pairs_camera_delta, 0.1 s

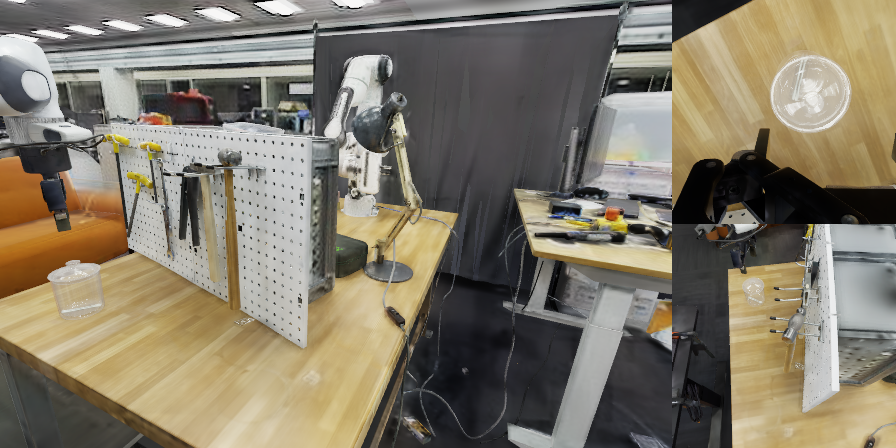R -577 2 702, 0 95 31, -63 -25 74, 88. Camera 433, 3 -96 -29

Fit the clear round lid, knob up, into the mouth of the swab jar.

position x=-1 y=+2 z=-7 rotation rx=-1.6 ry=-1.0 rz=+1.3
